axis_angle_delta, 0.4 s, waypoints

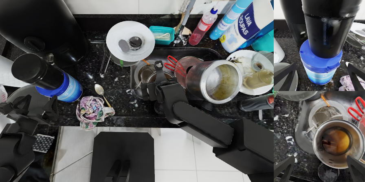R 439 -222 116, 42 13 -90, 22 -97 -3, 99. L 371 222 182, 94 -1 -34, -1 -100 1, 99. Camera 283 -146 624, 26 2 -97, 1 -100 -1

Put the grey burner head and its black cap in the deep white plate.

right position: -6.8 -2.7 -1.5; rotation: -0.74 0.36 -0.57 2.0; gripper: 10.0
